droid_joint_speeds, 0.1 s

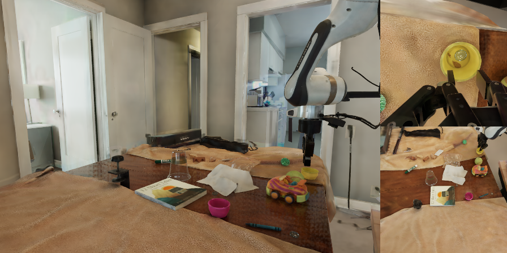R joints -30 12 -18 -140 7 152 -66, 327 -367 75, 1 -1 -100, -24 97 -1, 35. Camera 203 552 315, 59 -80 -12, -80 -59 -1

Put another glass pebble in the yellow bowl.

[0.26, -0.17, 0.30, -0.08, -0.08, -0.07, -0.06, 0.61]
